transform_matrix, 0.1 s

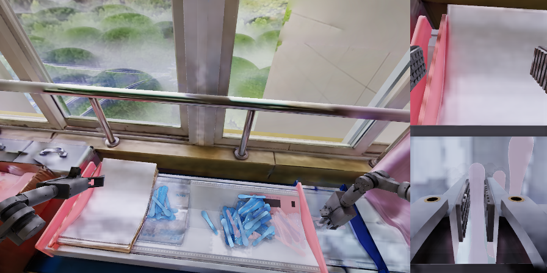R 435 -529 -54, 0 -3 -100, 100 -5 0, 12. L 481 439 161, 72 0 -69, 0 -100 -1, 81. Base. Camera 58 4 808, 72 1 -69, 4 -100 3
right matrix: 0.048 0.999 0.001 0.435 0.998 -0.048 -0.034 -0.529 -0.034 0.003 -0.999 -0.054; gripper: 0.012
left matrix: 0.693 -0.002 0.721 0.481 -0.008 -1.000 0.004 0.439 0.721 -0.008 -0.693 0.161; gripper: 0.081
base: 0.000 0.000 0.000

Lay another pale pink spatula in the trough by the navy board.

right matrix: 0.048 0.999 0.001 0.435 0.998 -0.048 -0.035 -0.530 -0.035 0.002 -0.999 -0.057; gripper: 0.011
left matrix: 0.693 -0.002 0.721 0.481 -0.007 -1.000 0.004 0.439 0.721 -0.008 -0.693 0.161
